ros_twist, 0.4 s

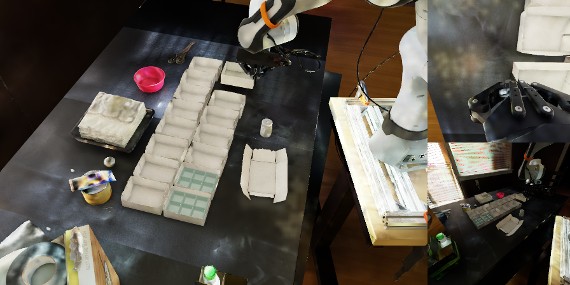R 416 -302 79, 0 0 -100, 97 -26 0, 2. Camera 580 717 916, -1 -65 -76, -100 1 0

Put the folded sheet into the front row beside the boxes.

twist: {linear: {x: 0.025, y: 0.023, z: -0.077}, angular: {x: 0.00, y: 0.00, z: 0.01}}
gripper: {position: 0.000}
